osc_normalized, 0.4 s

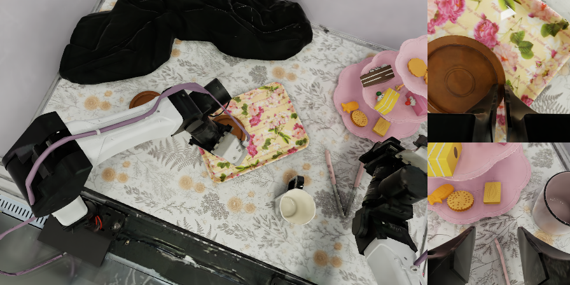R 413 -345 120, 90 -26 -36, -28 -96 1, 49. L 290 51 32, -13 -55 -83, -97 23 0, 6. Camera 153 2 765, 19 8 -98, 36 -93 0

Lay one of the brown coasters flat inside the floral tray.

[0.000, 0.000, 0.000, 0.000, 0.000, 0.000, -0.16, -0.004, -0.003, -0.002, 0.000, 0.000, 0.000, 1.00]
